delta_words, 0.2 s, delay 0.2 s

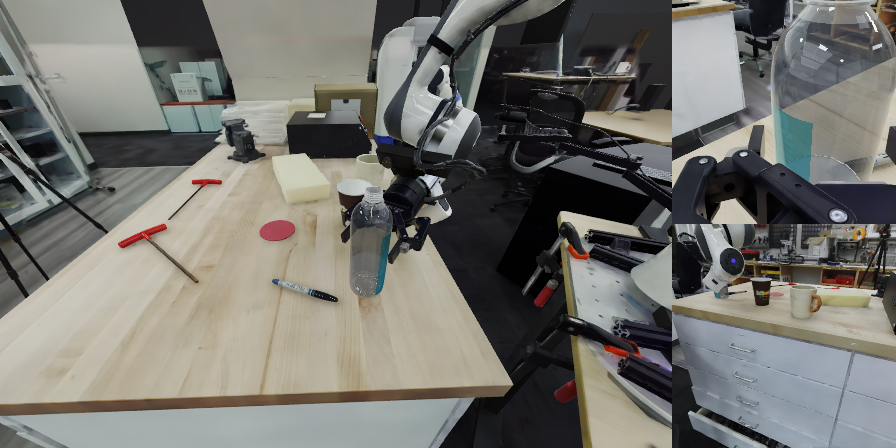R 45 264 315, -59 23 -77, -79 3 61, 88. Camera 364, -1 56 83, 100 1 0

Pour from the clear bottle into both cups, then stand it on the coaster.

R right 2 down 11 near 2 tipaway 2
